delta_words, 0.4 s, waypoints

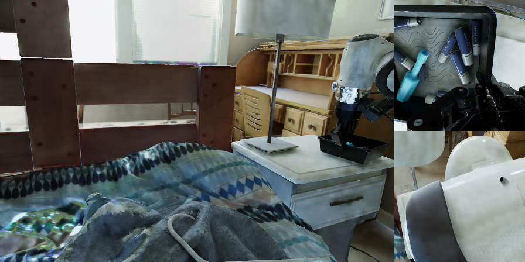R 477 257 836, 12 96 24, -78 24 -58, 9. Camera 374, 1 26 97, 100 -4 0

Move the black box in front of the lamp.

R left 3 up 26 away 1 tipaway 0 close 8
